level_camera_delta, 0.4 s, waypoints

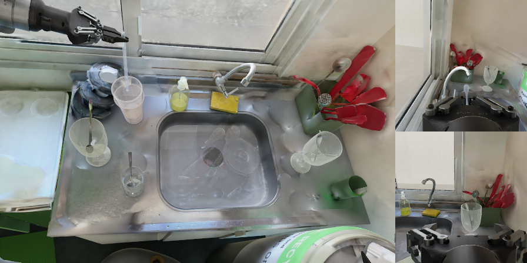R 537 590 19, -12 27 96, 99 -1 12, 103. L -87 505 472, 95 30 8, 12 -9 -99, 5. Camera 863, 16 89 43, 98 -18 0

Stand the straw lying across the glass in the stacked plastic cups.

L502564496499500500495
